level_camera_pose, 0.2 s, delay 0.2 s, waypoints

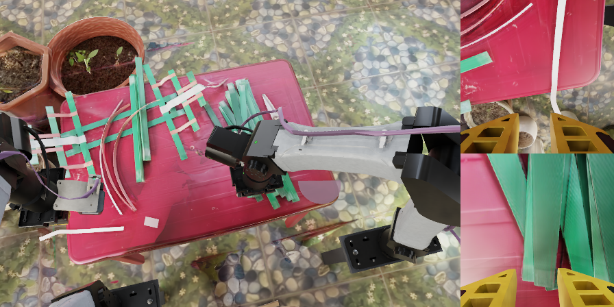R 51 719 199, -3 100 0, 99 3 17, 26. L -323 632 133, 0 100 -2, 6 -2 -100, 18. Camera 743, 0 93 36, 100 0 0
R513680300497600500599503517026 L419658283500600498506498400018

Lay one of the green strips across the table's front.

R513680300498600501599502515025 L419658283499600498508498400021
